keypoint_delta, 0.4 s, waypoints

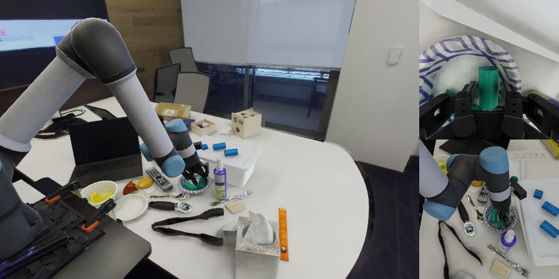R -68 617 794, 28 96 1, 94 -27 -18, 38. Camera 653, -2 46 89, 100 4 0

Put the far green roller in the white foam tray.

R501504500
